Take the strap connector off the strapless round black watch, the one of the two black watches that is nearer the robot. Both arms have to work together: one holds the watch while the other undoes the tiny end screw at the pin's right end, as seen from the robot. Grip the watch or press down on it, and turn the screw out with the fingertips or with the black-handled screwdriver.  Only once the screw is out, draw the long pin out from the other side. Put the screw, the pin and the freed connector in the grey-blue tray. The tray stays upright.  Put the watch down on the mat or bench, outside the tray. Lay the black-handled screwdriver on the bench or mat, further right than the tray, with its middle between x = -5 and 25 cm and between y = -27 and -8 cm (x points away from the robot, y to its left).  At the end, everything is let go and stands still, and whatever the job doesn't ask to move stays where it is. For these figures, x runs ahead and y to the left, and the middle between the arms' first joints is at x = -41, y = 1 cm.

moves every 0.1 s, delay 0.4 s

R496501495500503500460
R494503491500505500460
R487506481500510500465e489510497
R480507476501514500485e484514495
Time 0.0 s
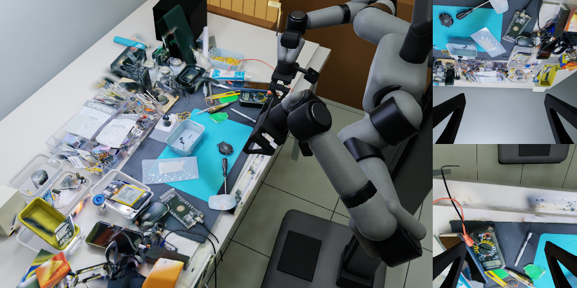C548 R560738521503600501463502407089e635676555 L524682417446582519465498407089e589678349

R485502483501509501500
R483501485502509502500
R481506480502514500500e483515493
R485505476499510500500e483507495
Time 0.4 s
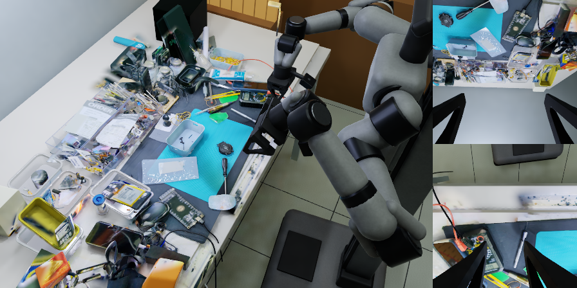C548 R556740515504600499452501412040e632680553 L524682417446582519465498407089e589678349

R482501481501510501500
R476503482502516502500
R485506477500511500500e482510492
R486507477499510499500e480504492
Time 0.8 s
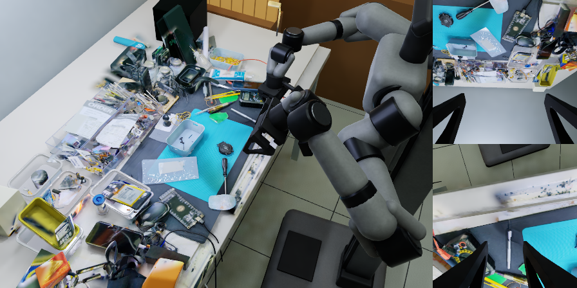C548 R550742506504600498439501421039e627686551 L524682417446582519465498407089e589678349

R477505481502514501500
R479501482501511502500
R486504475500510500500e478505489
R483508477501515499500e473501488
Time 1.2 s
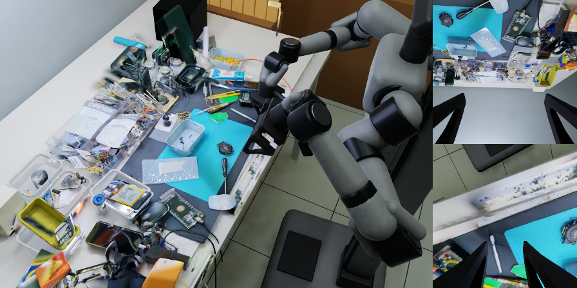C548 R543744498504600498426501432039e620691547 L524682417446582519465498407089e589678349

R482504481501511501500
R479500479500510502500
R479505476501514501500e471502483
R486506478501511500500e475497487
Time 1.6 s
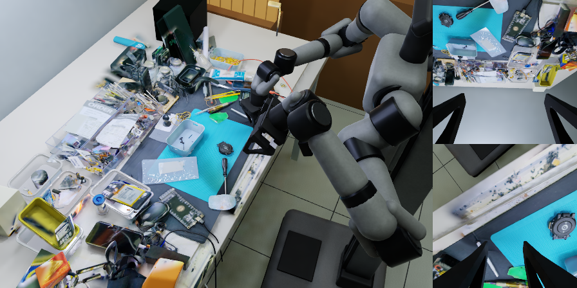C548 R536746490503600499415502448039e611694542 L524682417446582519465498407089e589678349

R482502478501510501500
R475502478501514502500
R484504478500510501500e475497482
R487505475500510500500e474493481
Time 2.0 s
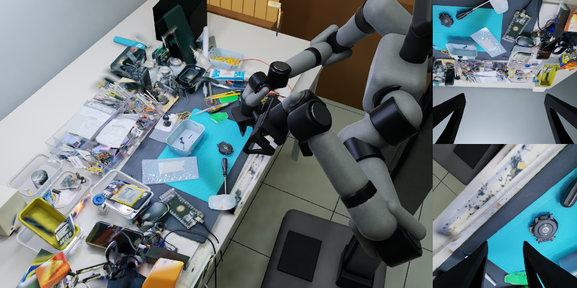C548 R529748481503600499407502464039e601696536 L524682417446582519465498407089e589678349

R479505477501513501500
R481504479500510501500
R488505478500505501500
R490509484500505500500e483491485
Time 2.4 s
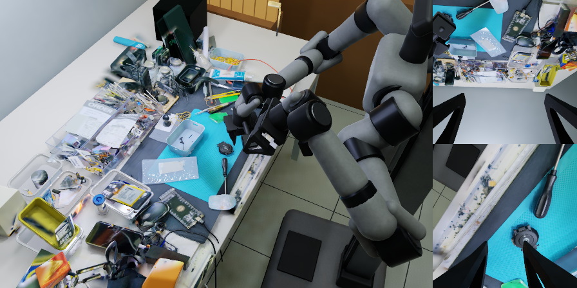C548 R522750472501600499402501480039e592696528 L524682417446582519465498407089e589678349

R493511486500504500500e483487487
R492505489
R490502491501502501500
R496504494
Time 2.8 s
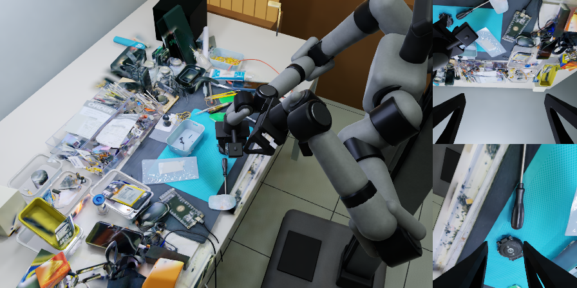C548 R515752465500600499400500493039e584695520 L524682417446582519465498407089e589678349

R498504496e492489497
R499505496e491486498
R497504498
R496502497
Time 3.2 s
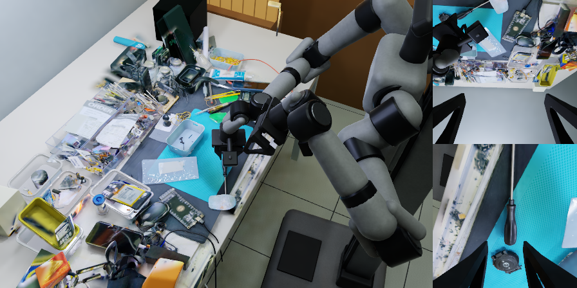C548 R512754461500600499400500497039e579692516 L524682417446582519465498407089e589678349

R499504497
R499505496e495493497
R498505497e494491497
R499502499
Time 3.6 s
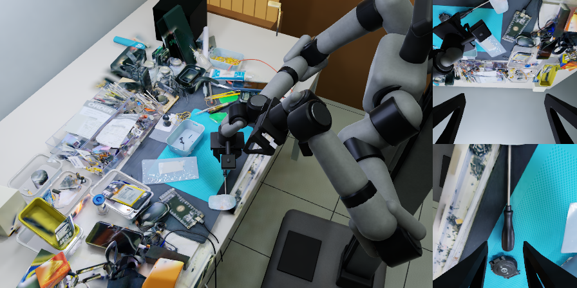C548 R511756459500600499400500497039e577689514 L524682417446582519465498407089e589678349

hold
hold
hold
R500504503
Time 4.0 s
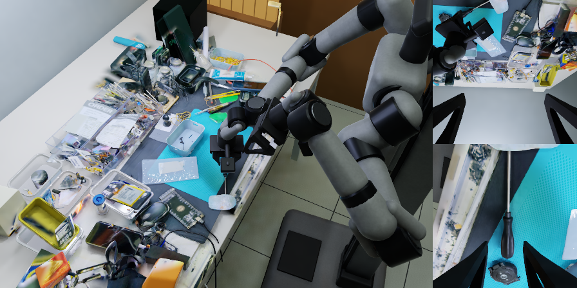C548 R511757458501600499400501497039e575688513 L524682417446582519465498407089e589678349

R500507507
R501512510
R501515511
R502516512
R502513508
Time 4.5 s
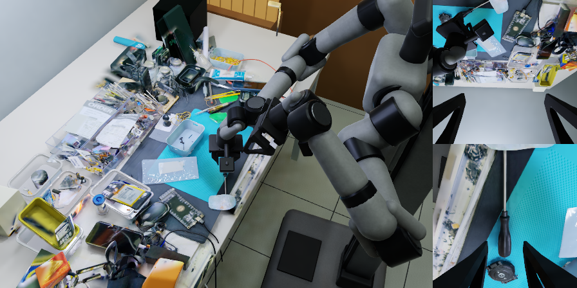C548 R510757458500600499400499497039e575688513 L524682417446582519465498407089e589678349

R501510504e500499501
R501509503e500499500
R501508503
R500506501
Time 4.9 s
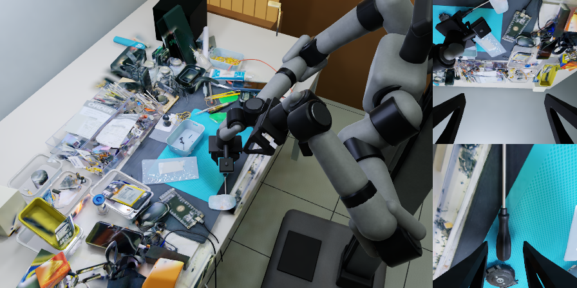C548 R510761461499600500400499497039e576689514 L524682417446582519465498407089e589678349

R501506501
R501507500
R501506500
R501504500500500500494
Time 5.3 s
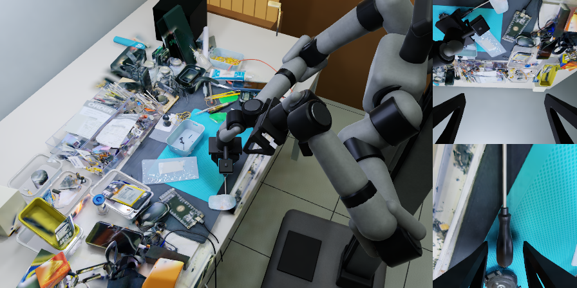C548 R510764462500600499400500498039e576689514 L524682417446582519465498407089e589678349

R500502499500500501494
R500501500500500501488
R500501500500500500488
R500502501501500500488
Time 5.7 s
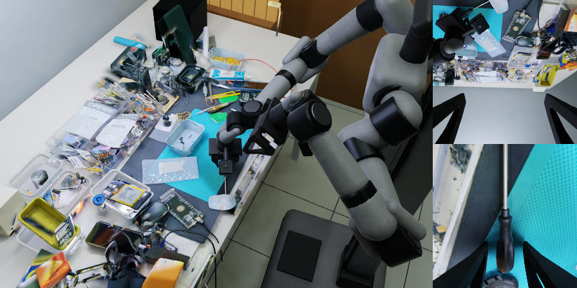C548 R510766462500600499400500498038e577690513 L524682417446582519465498407089e589678349

R501501500500500500488
R501500500500500500489
R501501500500500500490
R501501500500500499494
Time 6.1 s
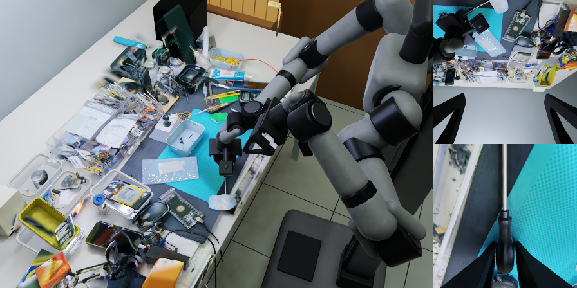C548 R510766462500600499400500498021e577690513 L524682417446582519465498407089e589678349

R501501500500500500494
R501501500500500500494
R501501500500500500504
hold
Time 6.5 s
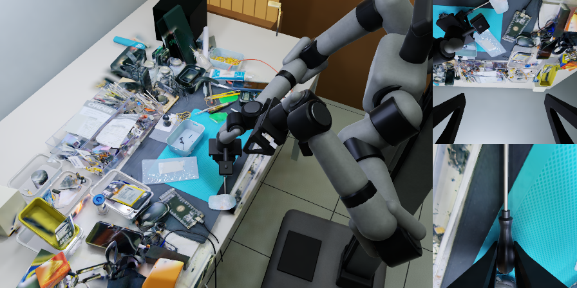C548 R510766462499600500400499498017e577690513 L524682417446582519465498407089e589678349

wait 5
R500500502
R500499504
R500495508
R501491511
R500483514500499500500
R500476515500497499500
R501480522500492500500
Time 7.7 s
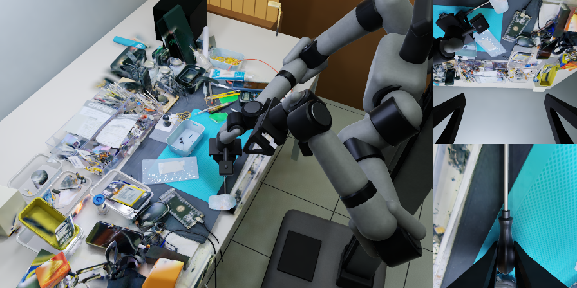C548 R510766462499600499400499498017e577690514 L524682417446582519465498407089e589678349

R504487529501487500500
R507495537501484499500
R507496540501483499500
R507496540501483500500
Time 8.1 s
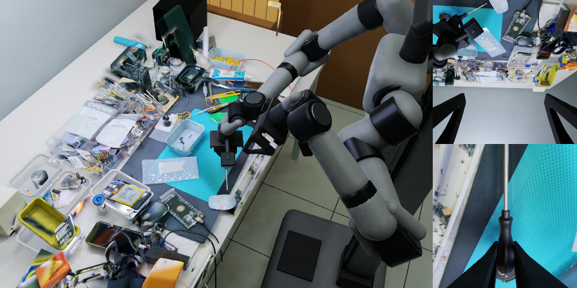C548 R511760467499600499400499494017e579687520 L524682417446582519465498407089e589678349

R506496539500482501500
R506495538500482501500
R506495539500483501500
R506495538500483501500
